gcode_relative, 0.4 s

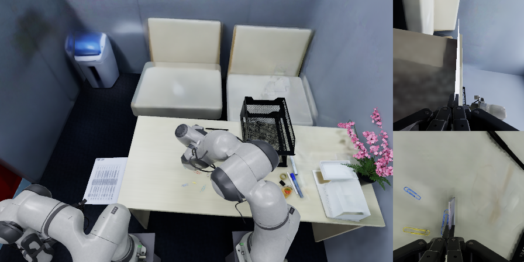R 498 -88 59, 18 -37 -91, 39 -82 41, 3. L 258 586 -52, 76 -63 12, 2 21 98, 2. Camera -143 -1 1271, 54 -3 -84, -2 -100 2

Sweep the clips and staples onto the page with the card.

T1 G91 G1 X-7.6 Y14.7 Z0.9 A0.0 B0.0 C0.0 S0.0
T2 G91 G1 X0.0 Y0.0 Z0.0 A0.0 B0.0 C0.0 S0.1
